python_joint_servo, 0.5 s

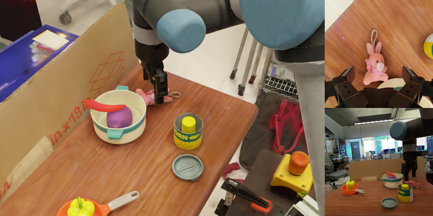R joints -211 -56 94 -128 -90 98, 619 -219 52, -1 1 -100, -78 63 1, 85. Camera 205 379 730, 38 -59 -72, -84 -54 0
arm.servo_j([-3.689, -0.971, 1.649, -2.239, -1.571, 1.703])
arm.gripper.move(0.085)

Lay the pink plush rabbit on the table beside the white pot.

arm.servo_j([-3.688, -1.023, 1.620, -2.168, -1.572, 1.703])
